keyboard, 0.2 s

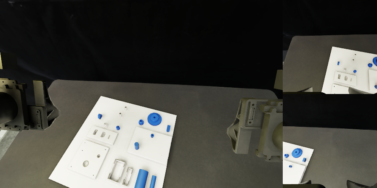R 226 302 127, 6 63 77, 100 -2 -6, 74. L -259 305 188, 7 64 77, 100 1 -10, 74. Camera 569, -2 78 63, 100 3 0

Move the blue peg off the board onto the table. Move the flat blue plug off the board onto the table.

R> a30 w7 k3 q4 L> d9 f12 w20 k4 e2 j1
